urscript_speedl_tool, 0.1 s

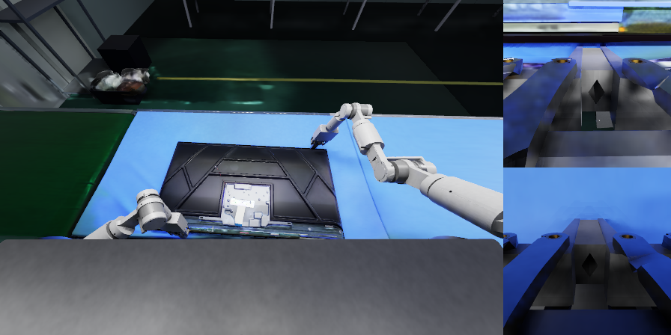R 377 819 642, -2 97 24, 100 4 -6, 0. L -306 821 132, 0 99 -14, 100 -1 -7, 0. Base. Camera 841, 0 86 51, 100 0 0

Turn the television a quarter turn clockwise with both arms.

speedl(in_tool([-0.027, -0.011, -0.011, 0.00, 0.02, -0.01]), a=5) # right
rq_move(255) # right
speedl(in_tool([0.006, 0.004, 0.004, 0.00, 0.00, 0.00]), a=5) # left
rq_move(255) # left
set_base([0.000, 0.000, 0.00])
